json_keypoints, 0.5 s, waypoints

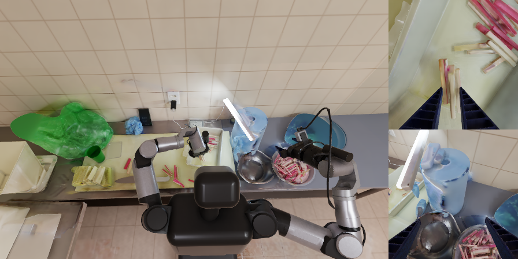R 341 -413 328, 76 31 -58, 38 -92 0, 103. L 409 13 64, 18 -8 -98, 30 -95 13, 28. Camera -128 36 1230, 53 1 -85, -3 -100 -3
{"right": {"points": [249.9, -450.0, 396.7, 316.9, -355.6, 327.5, 364.2, -469.6, 327.8]}, "left": {"points": [387.4, 22.4, 181.9, 415.7, -9.4, 67.2, 401.4, 35.8, 61.1]}}

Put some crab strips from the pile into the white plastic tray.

{"left": {"points": [387.1, 23.0, 166.5, 415.2, -8.1, 51.7, 400.2, 35.0, 45.6]}}
